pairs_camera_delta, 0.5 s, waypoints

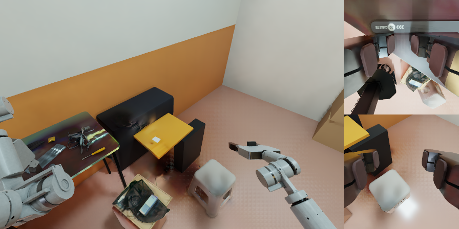R 428 191 1035, 0 1 100, 100 -1 0, 101. L -633 354 774, 0 77 64, 16 -63 76, 45. Base. Camera 779, 0 -77 -64

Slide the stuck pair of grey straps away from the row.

R: position x=-1 y=+0 z=+0 | L: position x=-24 y=-1 z=+1 rotation rx=+0.0 ry=+8.0 rz=+6.2 grip=+2 | base forward=+0 left=+0 turn_left=+0.1
